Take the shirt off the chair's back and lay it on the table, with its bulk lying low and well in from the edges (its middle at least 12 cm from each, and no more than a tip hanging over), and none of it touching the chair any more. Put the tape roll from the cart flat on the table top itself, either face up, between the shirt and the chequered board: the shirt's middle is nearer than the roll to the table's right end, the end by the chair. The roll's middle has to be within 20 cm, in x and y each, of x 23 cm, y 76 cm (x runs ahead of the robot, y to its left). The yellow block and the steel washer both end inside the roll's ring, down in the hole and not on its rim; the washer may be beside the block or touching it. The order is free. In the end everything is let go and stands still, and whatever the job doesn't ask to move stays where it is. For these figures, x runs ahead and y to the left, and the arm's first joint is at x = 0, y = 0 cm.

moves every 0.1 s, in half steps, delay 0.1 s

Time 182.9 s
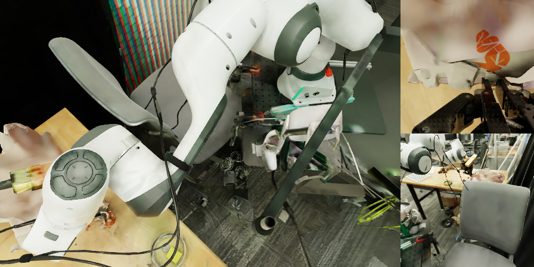C562 R423661270458590491580542543013e535590361

R500498504
R500498504
R500498504
R500498504
R501498502501500502531
R501498502501500502531
R501478508501498502540
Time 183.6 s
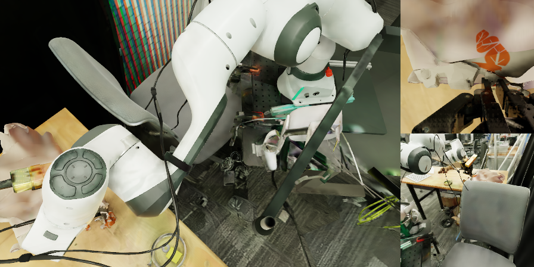C562 R423661270458590491581542542018e535590361

R504456516501498502535
R506416532501498502537
R510380548503498501527
R515358561504496500528
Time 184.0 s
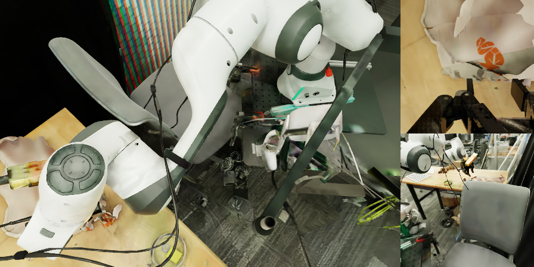C562 R422656271457590490581543541055e535587362

R525352570506496498519
R529370566507494497516
R532392561507494495507
R529426547507494497508
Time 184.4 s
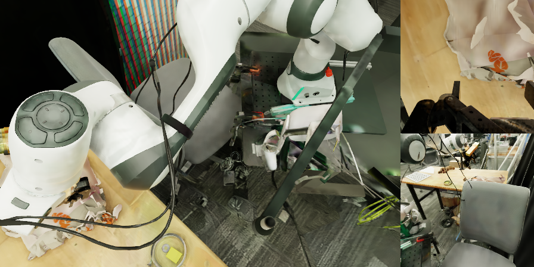C562 R422635278456589490581544539082e538576367

R527452537507494497500
R523476526506494498500
R520490518505492496500
R516494515506492498500
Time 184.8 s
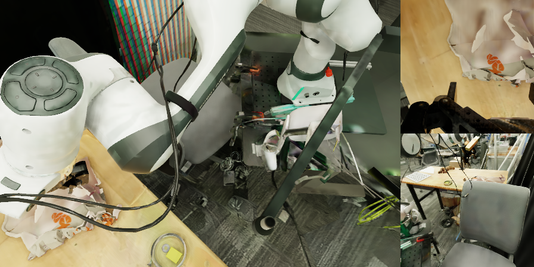C562 R423628282456589490581544539087e541571370

R514494514506494498500
R511490513506494498500
R511488513504494499500
R511488511504494499500
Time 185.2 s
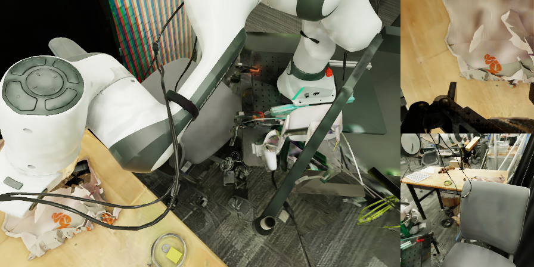C562 R424628282457590490580543541087e541570371

R508492510
R507496506
R503502503
hold
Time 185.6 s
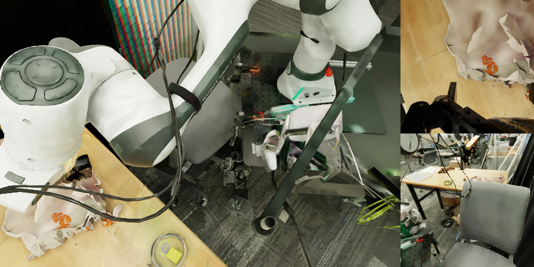C562 R425627283458590491580542543087e542568372

R497504499
R497502497
R497500497
R497498497
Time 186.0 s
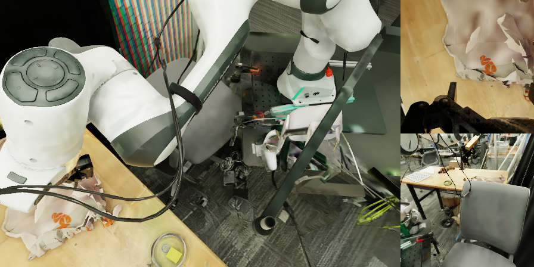C562 R426627284458590491580542543087e542568372

R497498497
R497498497
R497498497
R497498497
R497498497
R497498497
R497498497
R497498497
R497500497
R497500497
R497502497
R497502497
R497502497
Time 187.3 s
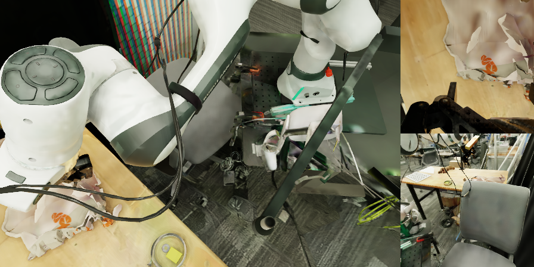C562 R425627284458590491580542543087e542568372

R497504499
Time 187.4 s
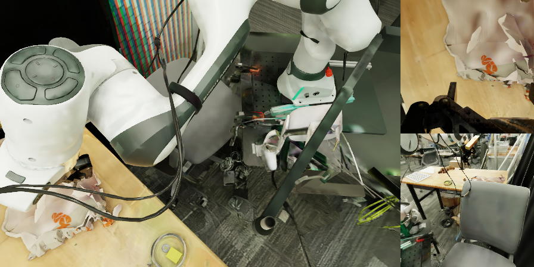C562 R425627284458590491580542543087e542568372

done
